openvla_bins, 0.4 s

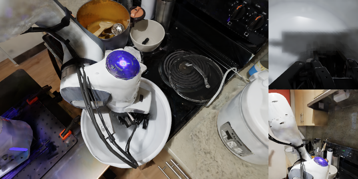R -57 103 655, -10 47 88, -56 -76 34, 32. Camera 660, 0 -45 -89

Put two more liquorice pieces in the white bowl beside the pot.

124 124 113 128 128 127 0
